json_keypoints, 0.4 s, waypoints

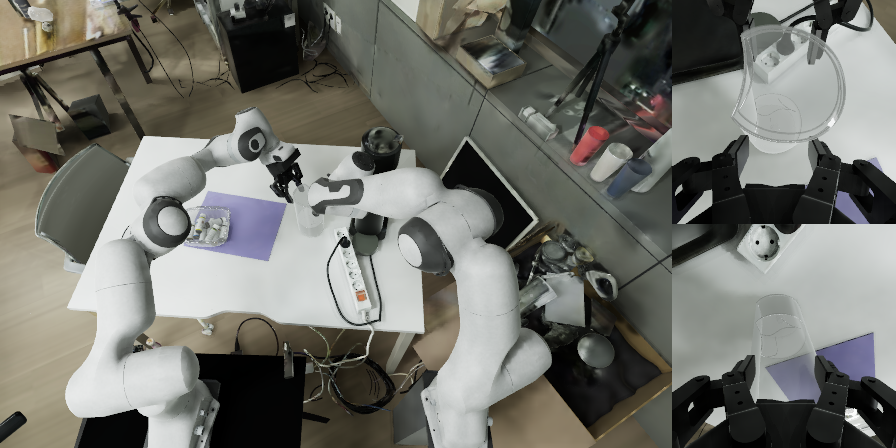R 601 -9 174, 18 38 -91, -82 57 8, 55. L 661 80 171, -34 -40 -85, -84 54 8, 55. Camera -184 -35 1302, 53 -2 -84, -3 -100 0
{"right": {"points": [580.4, -54.6, 282.6, 632.3, -30.4, 170.7, 570.6, 12.2, 176.6]}, "left": {"points": [702.2, 128.2, 272.8, 629.7, 100.6, 173.9, 692.1, 60.2, 167.6]}}

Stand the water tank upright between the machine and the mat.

{"right": {"points": [588.3, -40.0, 277.9, 646.4, -14.6, 169.3, 584.3, 27.3, 171.7]}, "left": {"points": [692.5, 112.4, 260.1, 622.4, 83.1, 160.0, 683.9, 41.1, 157.0]}}
